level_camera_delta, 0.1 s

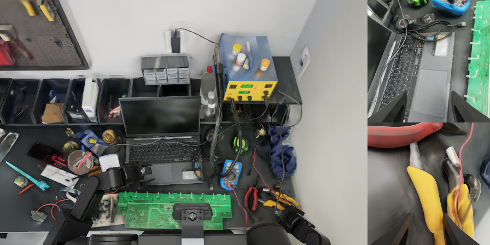R 405 1155 219, -18 78 60, 53 -43 73, 37. L -135 1012 336, 68 64 35, 21 28 -94, 52. Camera 1180, 0 87 49, 100 0 0

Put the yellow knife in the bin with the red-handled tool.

R496504507501500502499 L500500500500500500499
